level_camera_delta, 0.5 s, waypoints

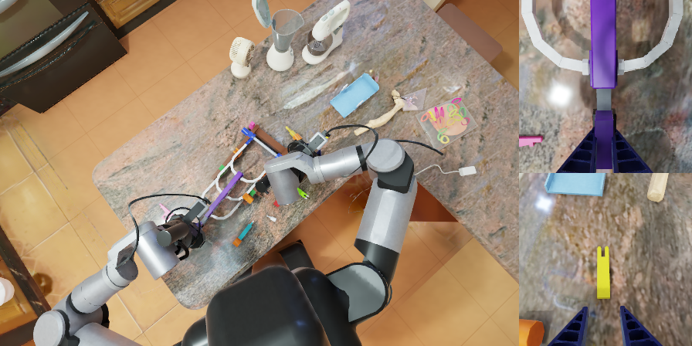R 202 912 248, 52 65 55, 72 0 -69, 28. L -203 895 -24, 17 97 19, 79 -2 -62, 14. Camera 960, 0 99 17, 100 0 0

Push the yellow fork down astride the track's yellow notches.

R500500500500500500501 L509501511500500500486
